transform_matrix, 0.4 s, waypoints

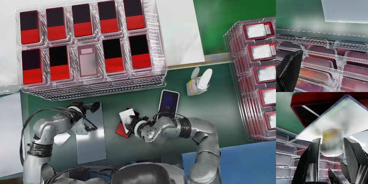R 200 37 59, 39 44 -81, -74 67 1, 26. L 287 180 79, 39 -33 -86, 15 95 -29, 80. Camera 168 6 864, 17 -3 -99, -15 -99 0
right matrix: -0.546 -0.744 0.386 0.200 -0.598 0.669 0.443 0.037 -0.587 0.011 -0.809 0.059; gripper: 0.026
left matrix: -0.907 0.154 0.391 0.287 0.020 0.945 -0.326 0.180 -0.420 -0.288 -0.861 0.079; gripper: 0.080

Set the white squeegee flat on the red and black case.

right matrix: -0.534 -0.755 0.380 0.197 -0.612 0.656 0.443 0.042 -0.583 0.004 -0.812 0.040; gripper: 0.000
left matrix: -0.906 0.157 0.392 0.286 0.022 0.944 -0.329 0.181 -0.422 -0.290 -0.859 0.078
